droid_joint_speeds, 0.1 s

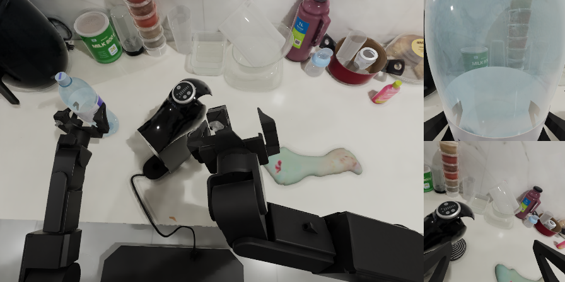R joints -58 50 60 -137 -18 -52 83, 424 -214 362, 94 2 -34, 12 -95 27, 99. L joints 17 -4 -1 86 5 -3 -13, 584 202 142, 100 -7 0, -7 -100 0, 81. Camera 212 -191 761, 39 3 -92, 3 -100 -2

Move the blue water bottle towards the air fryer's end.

[0.00, 0.00, 0.00, 0.00, 0.00, 0.00, 0.00, 0.01, 0.02, -0.02, 0.01, 0.02, 0.02, -0.01, 0.00, 0.27]
